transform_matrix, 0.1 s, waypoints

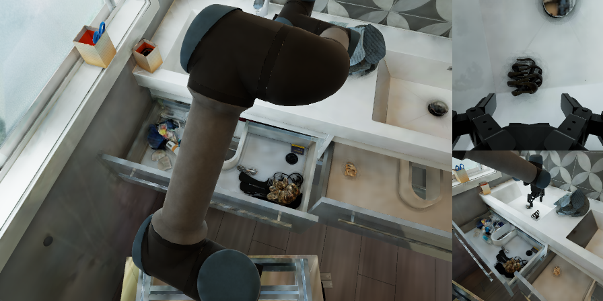R 745 27 11, 0 0 -100, 99 -11 0, 85. Camera -12 -7 814, 41 15 -90, 31 -95 -2
matrix: 0.106 0.994 0.003 0.745 0.994 -0.106 0.001 0.027 0.001 0.003 -1.000 0.011; gripper: 0.085

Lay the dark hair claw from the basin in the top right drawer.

matrix: 0.109 0.994 0.002 0.740 0.994 -0.109 0.004 0.032 0.004 0.001 -1.000 -0.023; gripper: 0.084
